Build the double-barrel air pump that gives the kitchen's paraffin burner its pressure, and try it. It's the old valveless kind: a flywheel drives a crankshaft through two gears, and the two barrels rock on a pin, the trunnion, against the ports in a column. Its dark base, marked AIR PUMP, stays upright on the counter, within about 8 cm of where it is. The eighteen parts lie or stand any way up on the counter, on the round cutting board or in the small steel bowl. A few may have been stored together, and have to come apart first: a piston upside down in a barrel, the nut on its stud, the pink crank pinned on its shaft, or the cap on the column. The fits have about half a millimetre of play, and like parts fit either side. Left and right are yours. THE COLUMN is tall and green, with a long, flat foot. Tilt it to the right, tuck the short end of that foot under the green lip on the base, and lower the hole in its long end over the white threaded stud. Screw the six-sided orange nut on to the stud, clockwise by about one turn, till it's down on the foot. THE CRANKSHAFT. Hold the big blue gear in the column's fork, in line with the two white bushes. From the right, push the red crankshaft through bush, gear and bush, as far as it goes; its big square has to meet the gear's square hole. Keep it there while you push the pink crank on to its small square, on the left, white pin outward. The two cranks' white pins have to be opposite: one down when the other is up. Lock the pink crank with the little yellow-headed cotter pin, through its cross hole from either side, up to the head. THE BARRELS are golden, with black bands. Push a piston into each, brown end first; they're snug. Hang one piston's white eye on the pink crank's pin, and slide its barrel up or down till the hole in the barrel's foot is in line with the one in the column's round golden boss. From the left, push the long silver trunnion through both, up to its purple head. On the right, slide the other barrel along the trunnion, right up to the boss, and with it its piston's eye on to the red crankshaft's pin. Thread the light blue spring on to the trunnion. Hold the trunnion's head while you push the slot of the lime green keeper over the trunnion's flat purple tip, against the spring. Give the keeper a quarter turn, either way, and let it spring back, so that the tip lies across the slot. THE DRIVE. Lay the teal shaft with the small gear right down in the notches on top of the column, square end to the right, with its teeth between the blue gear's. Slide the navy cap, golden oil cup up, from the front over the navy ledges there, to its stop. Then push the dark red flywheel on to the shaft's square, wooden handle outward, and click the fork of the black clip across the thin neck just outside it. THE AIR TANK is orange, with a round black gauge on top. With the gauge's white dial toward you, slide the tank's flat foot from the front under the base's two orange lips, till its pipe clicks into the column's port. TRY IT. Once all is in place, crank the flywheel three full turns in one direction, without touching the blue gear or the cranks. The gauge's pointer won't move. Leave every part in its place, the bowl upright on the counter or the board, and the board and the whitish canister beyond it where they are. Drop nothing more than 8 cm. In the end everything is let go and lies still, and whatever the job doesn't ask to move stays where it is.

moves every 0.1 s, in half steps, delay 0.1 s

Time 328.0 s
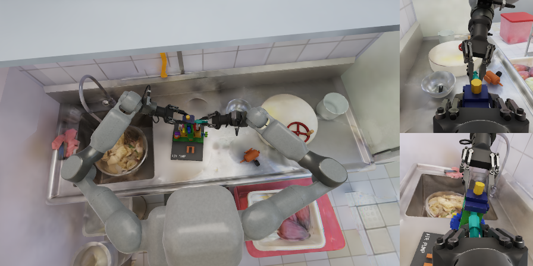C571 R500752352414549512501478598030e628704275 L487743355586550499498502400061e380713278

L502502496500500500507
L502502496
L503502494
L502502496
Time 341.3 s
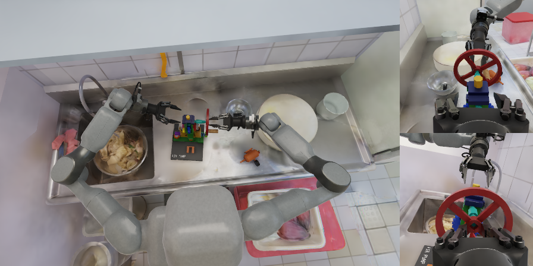C571 R511751351403525508502478598028e630704270 L479738354586550499498502400068e377705275

R485500504
R488500503
R488498501
R488498501
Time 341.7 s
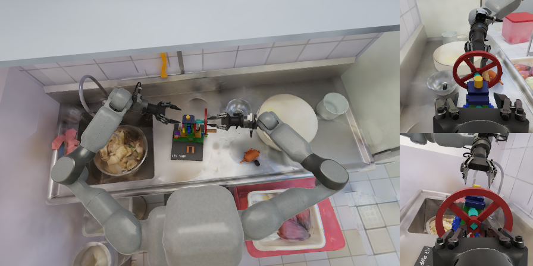C571 R509751352403524507502478598028e630704272 L479738354586550499498502400068e377705275

R486498498
R490498499
R490498499
R490498501
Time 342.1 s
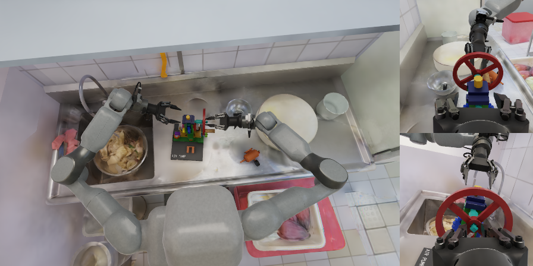C571 R507751351403524507502478598028e629704273 L479738354586550499498502400068e377705275

R492498501
R496498502
R496498500
R496498500
R496498500
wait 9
R496498498500498502515
R496498498500498502515
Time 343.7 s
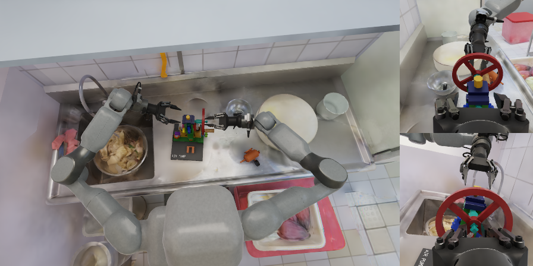C571 R506751352403524507502478598028e629704273 L479738354586550499498502400068e377705275

R498498500500500502513
R504500502500502500505
R504502500
hold
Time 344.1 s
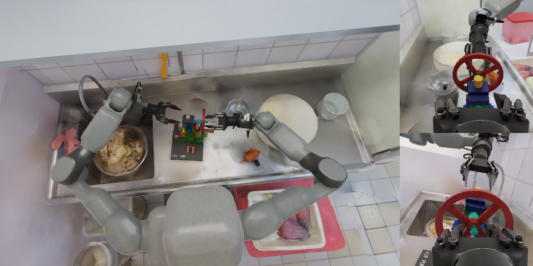C571 R505751351403524507502478598041e629705273 L479738354586550499498502400068e377705275

hold
R514498500
R526494499
R548492504
R563490510500500498500
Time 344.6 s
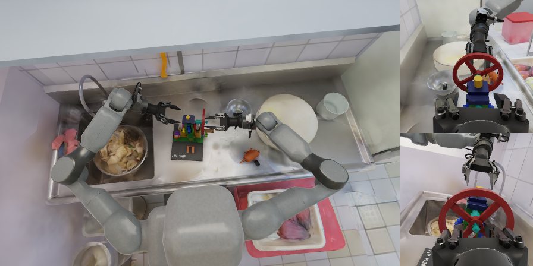C571 R509750350403524506501478598042e630704272 L479738354586550499498502400068e377705275

R567524530500500484490
R561552547499500474490
R557568559498498468492
R559574563496498463500
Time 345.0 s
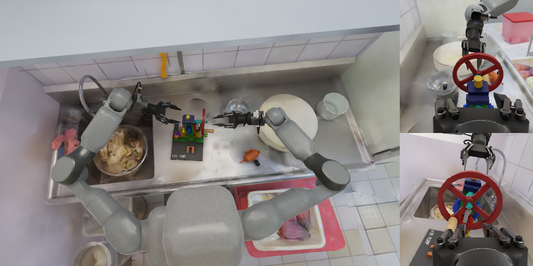C571 R521758355407536505497480598034e629703272 L479738354586550499498502400068e377705275

R562570572495498457500
R562562572495496455500
R558554573495498455500
R556554571493500453500
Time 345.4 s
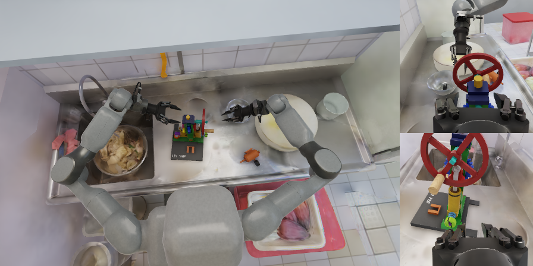C571 R535773368422563501490486598033e623701283 L479738354586550499498502400068e377705275

R555558567492502451500
R553558567494504449500
R549564562496504451500
R546568558498504451500
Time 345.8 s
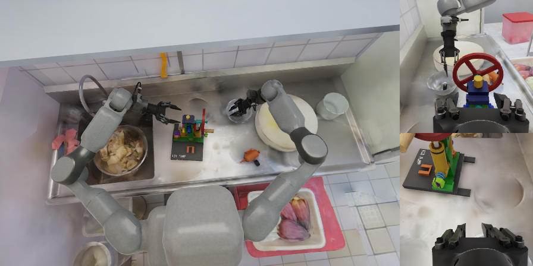C571 R547785380449586498489496599033e611697296 L479738354586550499498502400068e377705275

R546582552500504452500
R541588549503502454500
R532588536505500460500
R525584527504500466500e437516537
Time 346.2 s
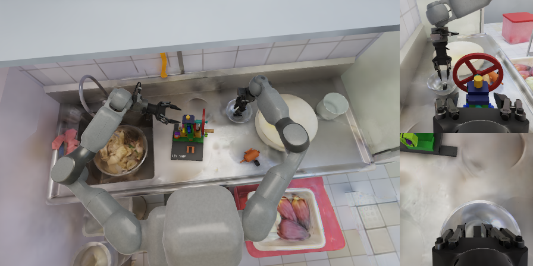C571 R557801391479598501491497600033e598697307 L479738354586550499498502400068e377705275

R516560518503498478500
R513540512502498486500
R507518507501500494500
R504508502
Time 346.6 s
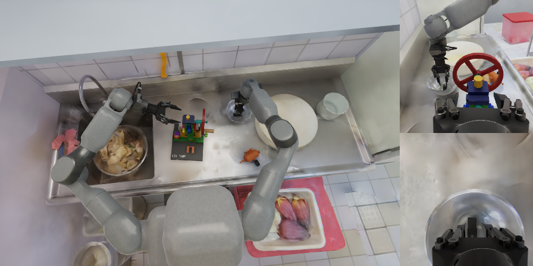C571 R560812394492600502490497599033e590700311 L479738354586550499498502400068e377705275

hold
hold
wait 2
R500510500498502496500
R500520500497504494500
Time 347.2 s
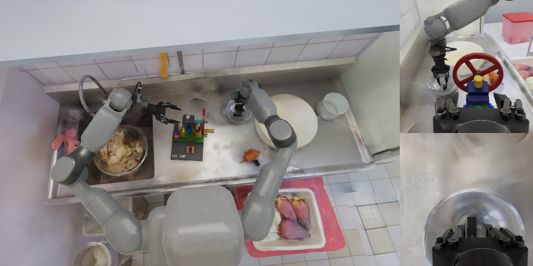C571 R561813395494600502491497600033e588701312 L479738354586550499498502400068e377705275

R496536500495502493500
R498546500495502493500
R496544498
R496538498
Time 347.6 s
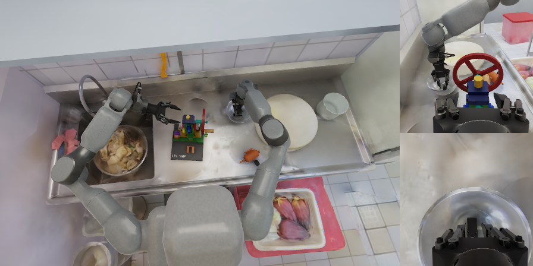C571 R561819395497600499493500600033e584704314 L479738354586550499498502400068e377705275

R498520500500500500468
R500508500500500500468
R498504498500500500478
R498502498500500500482
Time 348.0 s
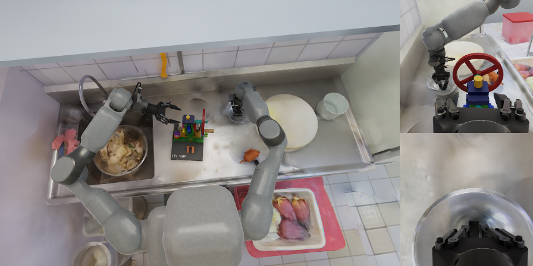C571 R560822395498600499493501600020e582707315 L479738354586550499498502400068e377705275

R498502498500500500482
R498502498500500500482
R498486498
R498470498
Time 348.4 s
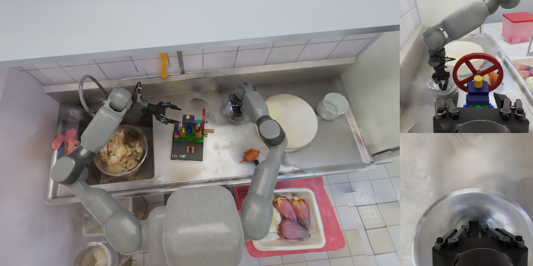C571 R560822394498600499493501600020e583706314 L479738354586550499498502400068e377705275

R502446502
R503430506
R503424506
R503424506
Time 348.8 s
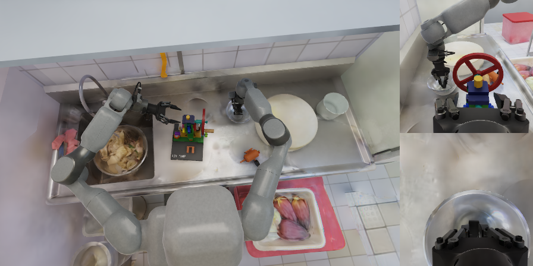C571 R560811394498600499493501600020e585700313 L479738354586550499498502400068e377705275

R503436506
R503446506
R502470504
R502486504
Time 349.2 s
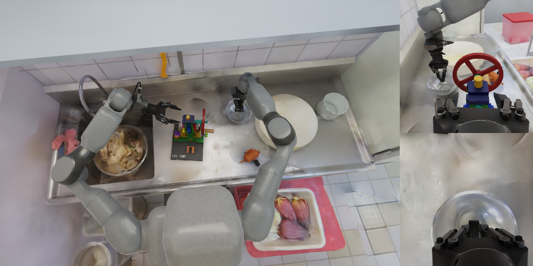C571 R560802394498600499493501600020e587695313 L479738354586550499498502400068e377705275

R502496500
R502496500
R504496502
R504496502
